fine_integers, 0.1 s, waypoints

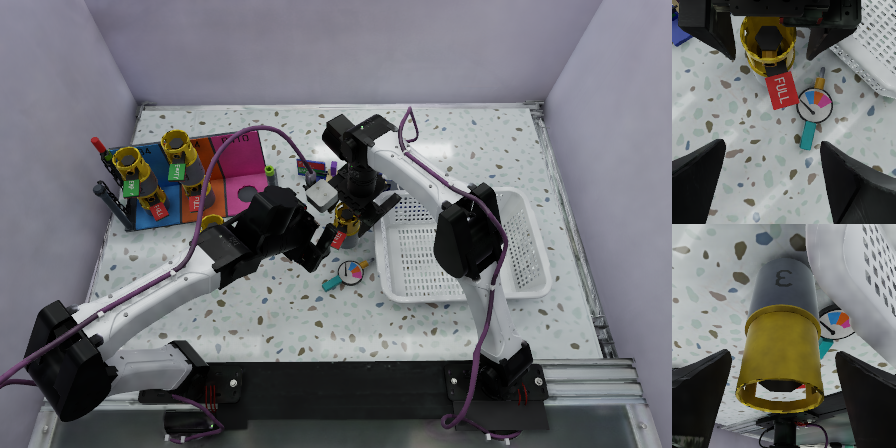R 332 -14 103, 2 0 -100, -70 -71 -2, 83. L 250 61 171, 56 -55 -62, -70 -71 1, 79. Camera -165 19 967, 49 -1 -87, -1 -100 0
33189,-1378,10319,-28981,11844,-279,8349,25023,6087,17087,23746,-9631,11420,7874

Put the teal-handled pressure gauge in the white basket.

35244,-4017,12730,-29048,11902,-293,8444,25032,6109,17153,23740,-9527,11400,8010
